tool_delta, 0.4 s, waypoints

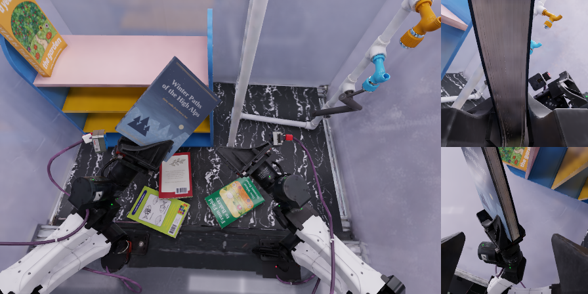R 18 530 247, -69 -28 67, -3 93 36, 96. L -125 503 259, 62 -45 64, 35 -58 -74, 17. Camera 903, 2 90 44, 100 -2 0

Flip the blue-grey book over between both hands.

R489457548523520491501 L534519535506524470483
